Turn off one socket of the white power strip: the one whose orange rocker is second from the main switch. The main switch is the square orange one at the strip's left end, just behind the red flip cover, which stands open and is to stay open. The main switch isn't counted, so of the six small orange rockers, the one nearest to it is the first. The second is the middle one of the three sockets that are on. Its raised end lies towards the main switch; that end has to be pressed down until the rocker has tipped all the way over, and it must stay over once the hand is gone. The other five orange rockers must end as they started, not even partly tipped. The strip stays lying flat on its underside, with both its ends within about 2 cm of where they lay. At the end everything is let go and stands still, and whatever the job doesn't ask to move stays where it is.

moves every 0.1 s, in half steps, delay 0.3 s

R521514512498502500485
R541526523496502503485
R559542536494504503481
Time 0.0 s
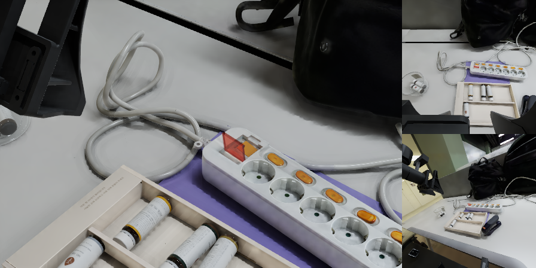C541 R470576354545564562581501441074

R573552541495504505490
R571552546495502505492
R549530536498500502508
R550526538500498500483
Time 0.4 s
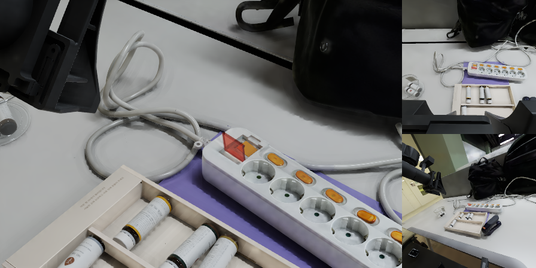C541 R477582357546567559579500438036

R552530537500498500485
R565540545498500502500
R571556544496502503490
R569560544495502505483
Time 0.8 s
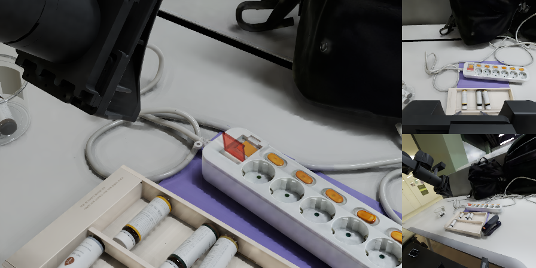C541 R485587362546568557578500437025

R567558543497502505495
R549536532498500502506
R548538530498500502484
R551544531498500502485
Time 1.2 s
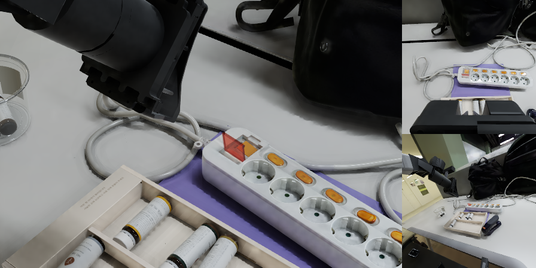C541 R496596368545571553576500435016

R562554539497502505500
R564570539495502505500
R561576535493502507500
R561576533493502507500
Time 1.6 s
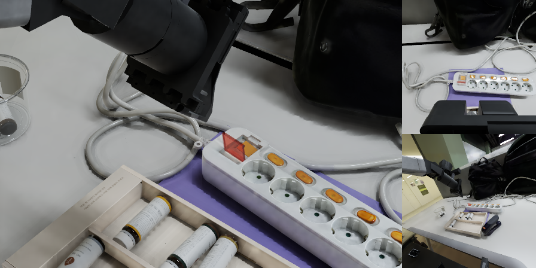C541 R504600374547571552575500434000

R543554523495502505500
R542554521495502505500
R542560521493502505500
R552568527493502505500
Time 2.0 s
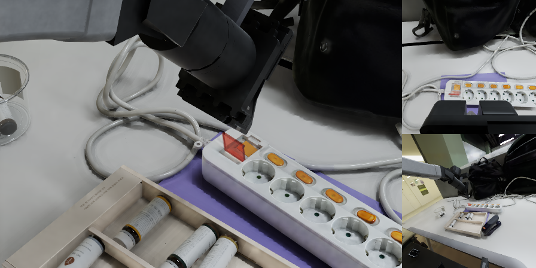C541 R514610380546574550573500432000

R537570512491502508500
R525574502488504510500
R520564498490502510500
R521554502491502508500
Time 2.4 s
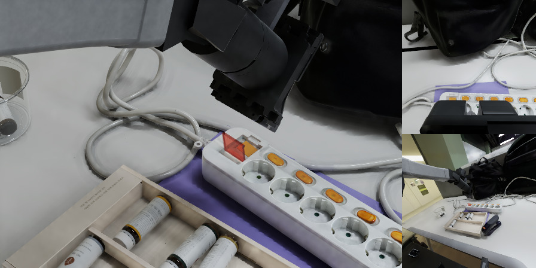C541 R521615385547573550573500431000

R516554499491502508500
R511556492489504508500
R506556491488502510500
R506556489488502510500
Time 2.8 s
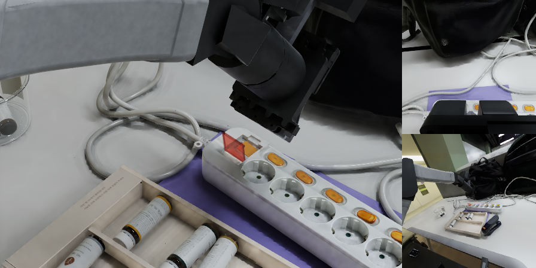C541 R525619388547574549572500431000

R506554489490502510500
R504554487490502510500
R503554485488502510500
R499550486490502510500
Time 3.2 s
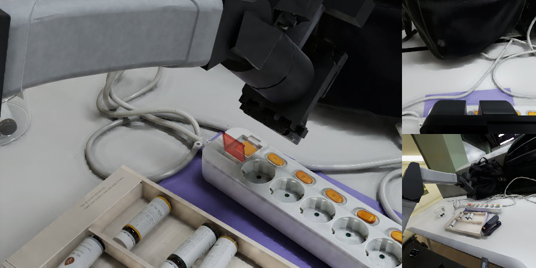C541 R527622389547574548572500431000

R495544485490502510500
R492542481490502510500
R492540481490502510500
R493540483490502510500
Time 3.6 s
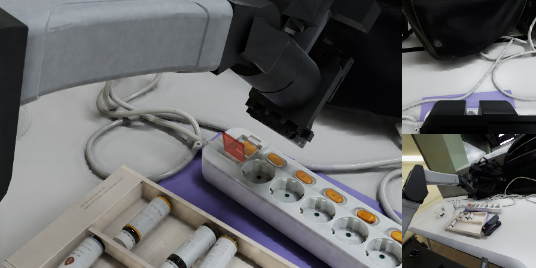C541 R529623390546575548572500430000

R493540483491502508500
R495538485491502508500
R495530487493502505500
R494520489495502505500
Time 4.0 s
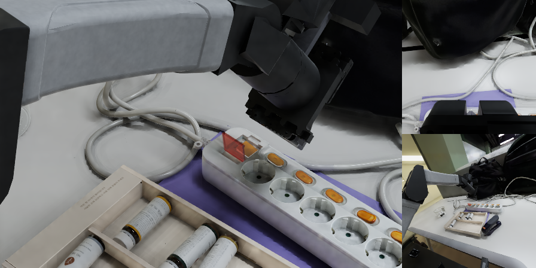C541 R528625389545576547572500430000

R497510494
hold
hold
hold
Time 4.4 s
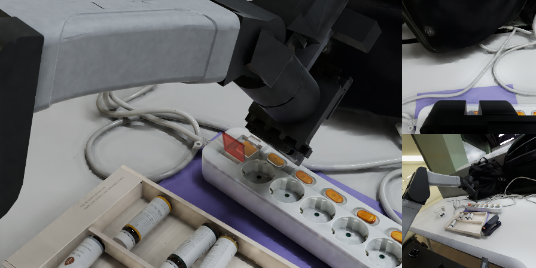C541 R528628388543579544571500430000

R503504495497502496500
R508508490495504495500
R509512492497504494500
R508510499
R504514499500502498500
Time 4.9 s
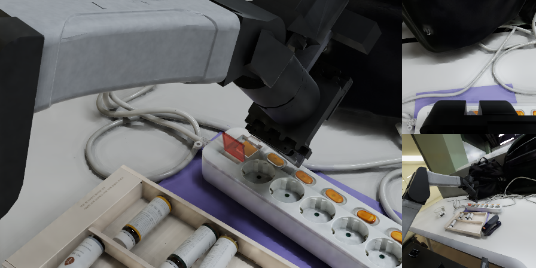C541 R528629387544579542570499429000

R499520494498502500500
R495524493
R492528491496500503500
R492528491
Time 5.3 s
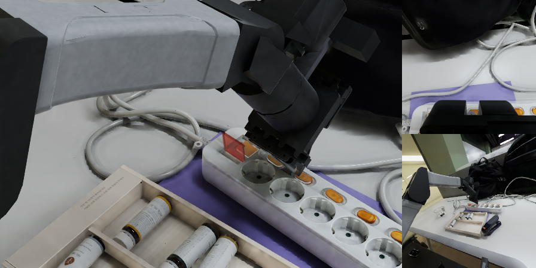C541 R528631386545579541570498428000

R492528491494500503500
R500504498498500500500
R509480506502500498500
R507454507
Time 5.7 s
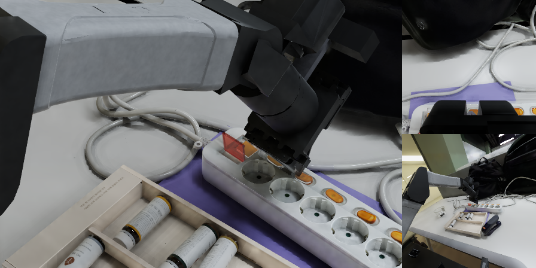C541 R528631386545579541570498428000

R507430507
R497406496502500498540
R485396484502500498540
R468394467500500500540
R457376457502500498540
R470386467505500495527
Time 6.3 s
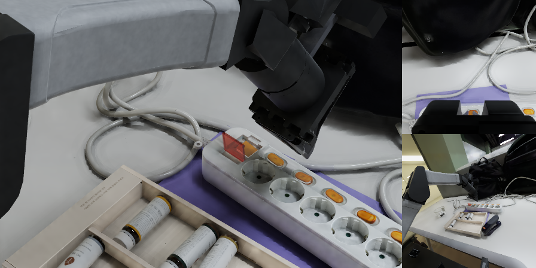C541 R529623386545579541570497428029

R482410481507500493517
R495446493505500495500
R495476495
R495482495
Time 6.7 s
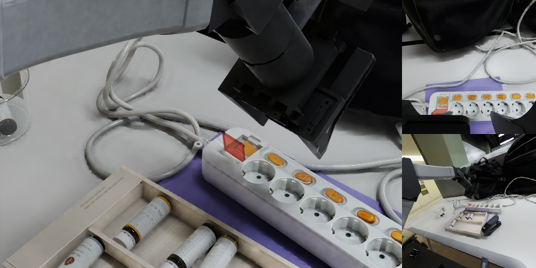C541 R524610382546579541570497428074

R497480496
R498480498
R500478500
R500478502
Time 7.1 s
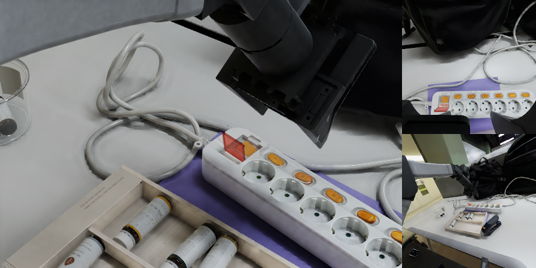C541 R524610381545580541570497428074

R500480502
R500480502
R500484502
R500492502
hold
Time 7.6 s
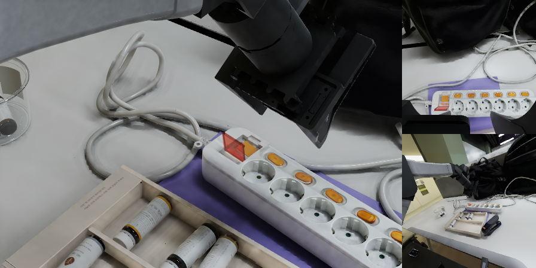C541 R523608381545579541570497428074

R500504502
R500506502
R500506502
R500506502
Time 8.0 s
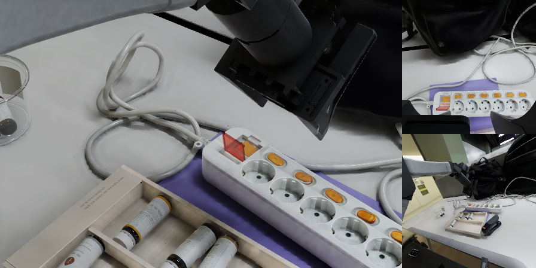C541 R523607381546578542569497428074

R502504502
R500506502
R502504502
R502504502
R502504502
R502504502
R502504502
R502504502
R502504502
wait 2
R502504502
R500504502
R500506500
R500506500
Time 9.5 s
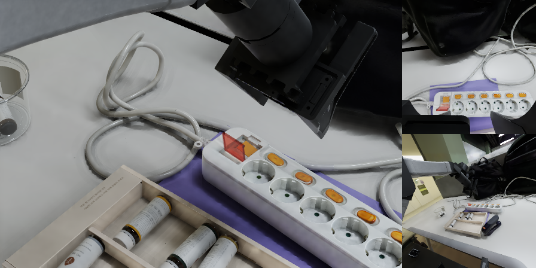C541 R524606381546578542569497428074

done
